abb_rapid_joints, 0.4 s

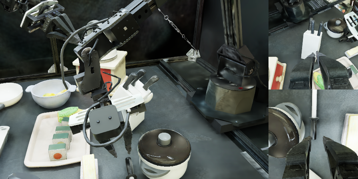R joints 11 20 10 15 70 -77, -124 -108 61, -20 -22 -95, 11 96 -25, 22. L joints 28 14 1 118 -56 -93, 105 -57 239, -43 -74 -52, -87 50 1, 0. Camera -530 -7 435, 84 -27 -48, -30 -95 0
T_ROB_R: MoveAbsJ [11.2,19.9,10.1,15.0,70.0,-76.5], vmax, fine, tool0;
T_ROB_R: g_MoveTo 21.7;
T_ROB_L: MoveAbsJ [28.2,14.3,1.1,117.9,-55.8,-93.4], vmax, fine, tool0;
T_ROB_L: g_MoveTo 0.0;

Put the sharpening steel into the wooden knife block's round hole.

T_ROB_R: MoveAbsJ [11.8,20.9,9.8,15.1,70.1,-76.3], vmax, fine, tool0;
T_ROB_R: g_MoveTo 21.5;
